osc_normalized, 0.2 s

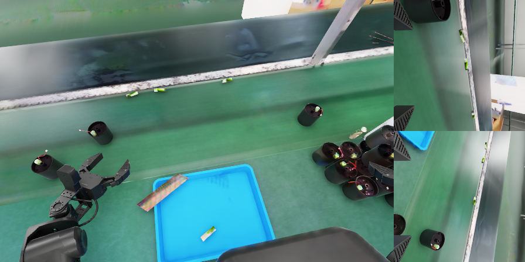R 267 -449 278, 74 32 -59, 39 -92 -1, 108. L 489 307 91, 81 -44 -39, -45 -89 9, 108. Camera 142 73 784, 49 -10 -87, -19 -98 0

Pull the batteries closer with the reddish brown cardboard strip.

[0.000, 0.000, 0.000, 0.000, 0.000, 0.000, -1.00, -0.362, -0.195, 0.029, 0.027, -0.066, -0.327, -1.00]
